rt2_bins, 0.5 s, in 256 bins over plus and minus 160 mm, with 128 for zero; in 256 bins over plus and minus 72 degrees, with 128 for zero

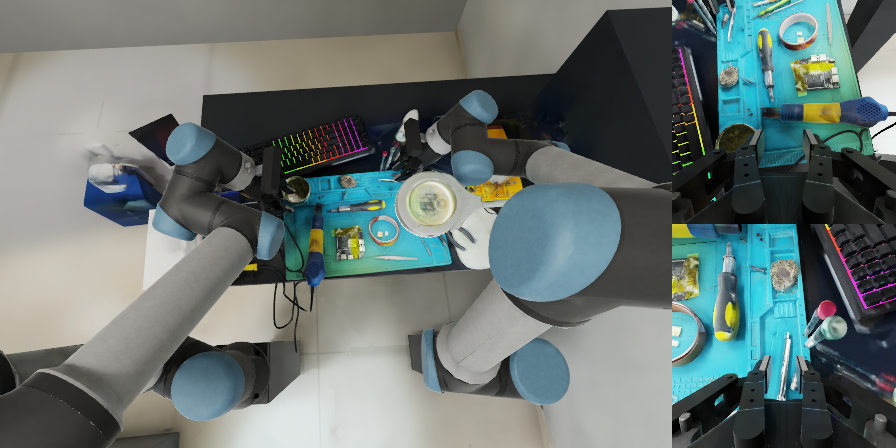R 508 -129 63, -4 46 -89, 100 -2 -5, 26. L 397 170 163, 0 -46 -89, -100 6 -3, 40. Camera 75 56 898, 32 0 -95, -5 -100 -2

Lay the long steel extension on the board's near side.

0 128 128 128 128 128 128 177 127 133 130 128 128 128 136
